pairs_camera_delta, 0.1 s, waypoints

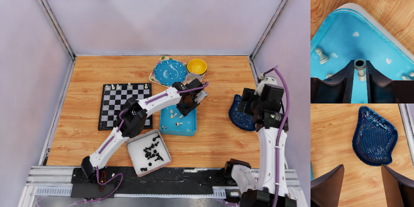R 398 11 842, 21 -30 93, 97 21 -15, 60. L 155 50 1048, 30 31 90, 57 69 -43, 17. Camera 958, -2 -51 -86

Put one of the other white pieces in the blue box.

R: position x=+0 y=+0 z=-1 rotation rx=+0.1 ry=-0.3 rz=-0.1 grip=-1 | L: position x=+0 y=-3 z=-1 rotation rx=+0.8 ry=-0.4 rz=-0.6 grip=-17
